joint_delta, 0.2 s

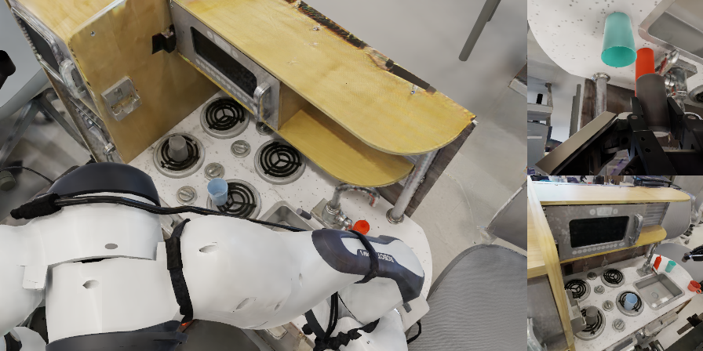R joints -39 49 3 -98 71 140 -130, 609 -308 157, 55 39 -74, -56 83 2, 27. Camera 236 -397 1149, 33 35 -88, 72 -69 0

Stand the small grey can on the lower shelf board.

R526353542330604589482473
